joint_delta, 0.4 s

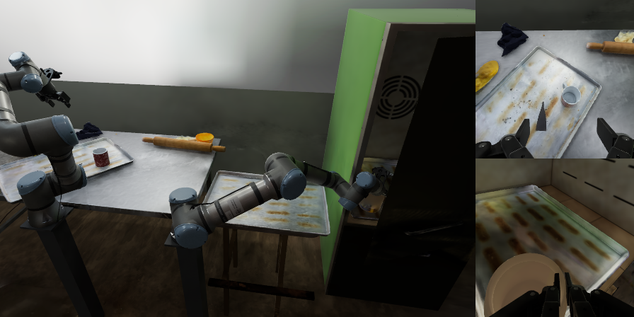R joints -154 -161 -48 -12 105 -21, 389 -1284 50, 56 -55 -62, -63 -77 12, 10. L joints -45 -53 -110 -85 70 40, 377 409 433, 48 1 -88, 1 -100 0, 88. Camera -880 -711 965, 85 13 -52, 15 -99 0

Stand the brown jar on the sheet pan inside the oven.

R511444540516502498490 L500500500500500500501
